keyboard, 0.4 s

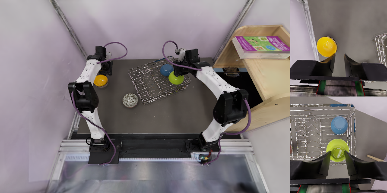R 202 665 571, -27 68 68, 93 -1 38, 51. L -308 710 602, -11 86 50, 99 14 -2, 31. Camera 854, -3 87 49, 100 4 0

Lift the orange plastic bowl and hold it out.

R> d1 w1 x17
